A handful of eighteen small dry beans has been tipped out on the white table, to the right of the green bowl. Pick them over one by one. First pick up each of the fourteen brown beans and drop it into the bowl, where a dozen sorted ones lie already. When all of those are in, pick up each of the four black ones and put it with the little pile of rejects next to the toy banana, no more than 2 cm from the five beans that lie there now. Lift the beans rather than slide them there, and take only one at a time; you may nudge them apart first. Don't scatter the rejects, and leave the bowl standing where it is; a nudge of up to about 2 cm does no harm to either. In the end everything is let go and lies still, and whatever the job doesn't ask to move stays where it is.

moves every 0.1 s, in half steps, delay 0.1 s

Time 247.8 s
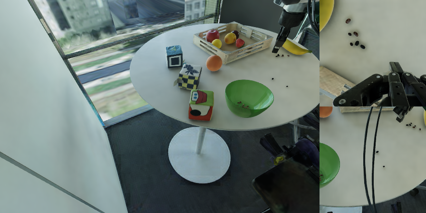C547 R624606425499600503446502416004e622474326

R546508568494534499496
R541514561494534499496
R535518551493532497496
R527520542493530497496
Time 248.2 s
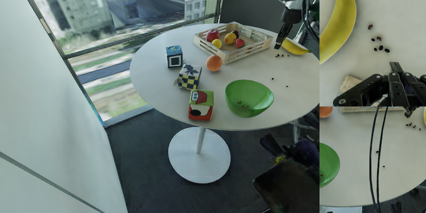C547 R631607435499600503434501425004e624480331

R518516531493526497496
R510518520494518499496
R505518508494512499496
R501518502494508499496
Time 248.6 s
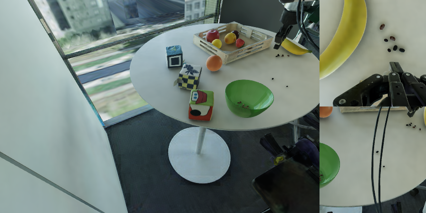C547 R634611439499600502428501431004e625486335

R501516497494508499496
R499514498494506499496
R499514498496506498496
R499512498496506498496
